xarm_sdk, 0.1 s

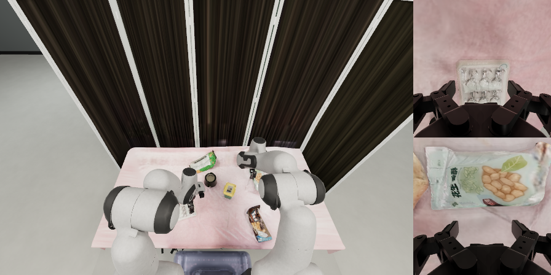R 612 -264 63, -3 0 -100, -99 -10 3, 85. L 385 149 37, -14 7 -99, -95 -29 12, 85. Camera -67 40 1153, 68 0 -73, 0 -100 0
right.set_servo_cartesian([612.0, -264.4, 63.3, 178.3, 0.3, -84.5])
right.set_gripper_position(849)
left.set_servo_cartesian([385.4, 149.0, 36.9, 173.1, 6.0, -73.7])
left.set_gripper_position(850)

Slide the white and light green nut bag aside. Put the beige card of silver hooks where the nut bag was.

right.set_servo_cartesian([618.5, -264.1, 22.9, 179.9, -0.1, -84.5])
left.set_servo_cartesian([381.5, 146.4, 19.8, 172.8, 5.9, -73.7])
